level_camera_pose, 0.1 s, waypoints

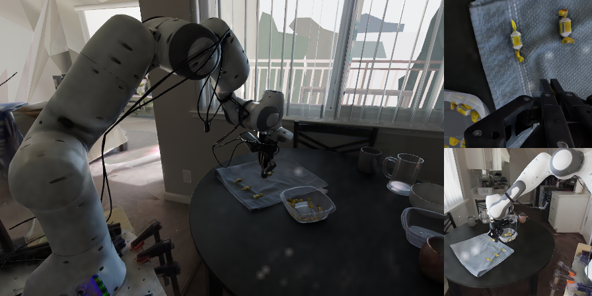R 168 509 856, -4 100 0, -26 -1 97, 7. Camera 601, -1 41 91, 100 1 0
R542627464496600500474499597007

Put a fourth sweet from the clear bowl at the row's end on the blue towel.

R536626468499600500481500598000
